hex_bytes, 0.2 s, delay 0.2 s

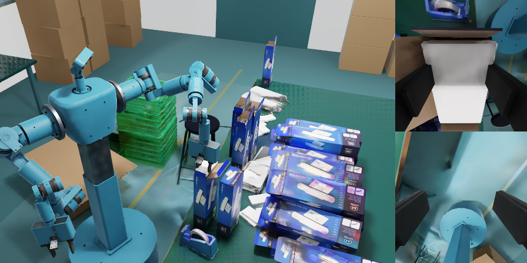R -553 1216 902, 17 97 -16, -98 15 -11, 72. L 29 1071 1257, 0 100 -1, -87 0 49, 53. Base. Head 41 39. Camera 1454, 0 56 83, 100 0 0

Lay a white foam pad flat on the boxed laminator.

8008008008008008000008017F37F680C80880012E800800800800800
